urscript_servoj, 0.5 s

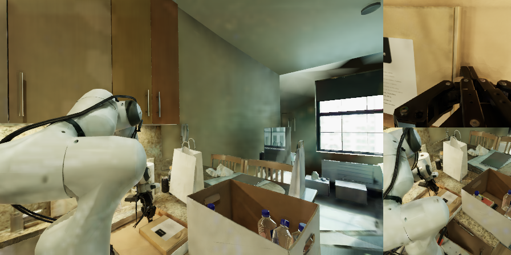R joints 56 54 -14 -99 0 140 52, 456 359 18, -2 -30 -95, 9 95 -30, 0. Camera -105 -348 547, 81 59 0, 59 -81 -2
servoj([0.9695, 0.9430, -0.2444, -1.7336, -0.0035, 2.4372, 0.9117])
rq_move(255)

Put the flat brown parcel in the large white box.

servoj([0.9717, 0.8712, -0.2666, -1.8540, -0.0230, 2.4739, 0.8895])
